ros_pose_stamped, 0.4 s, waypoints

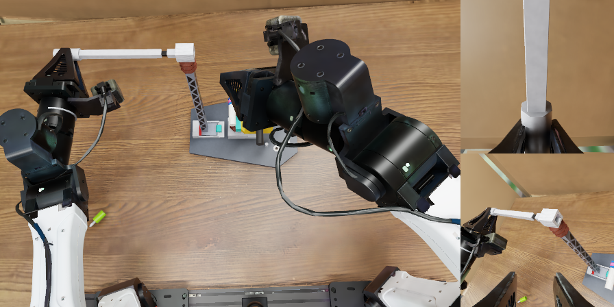R 305 30 428, 63 65 -44, 39 -74 -55, 28. L 407 310 348, 100 -5 0, 0 0 -100, 19. Camera 34 27 900, 33 2 -94, -4 -100 -4
right_pose: {position: {x: 0.3046, y: 0.0296, z: 0.4283}, orientation: {x: -0.845, y: -0.063, z: -0.396, w: 0.353}}
right_gripper: {position: 0.0280}
left_pose: {position: {x: 0.4075, y: 0.3095, z: 0.3482}, orientation: {x: -0.487, y: 0.514, z: -0.511, w: 0.487}}
left_gripper: {position: 0.0189}

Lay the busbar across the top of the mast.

right_pose: {position: {x: 0.3041, y: 0.0292, z: 0.4282}, orientation: {x: -0.846, y: -0.061, z: -0.399, w: 0.348}}
right_gripper: {position: 0.0275}
left_pose: {position: {x: 0.4081, y: 0.3024, z: 0.3512}, orientation: {x: -0.488, y: 0.512, z: -0.513, w: 0.488}}
left_gripper: {position: 0.0145}
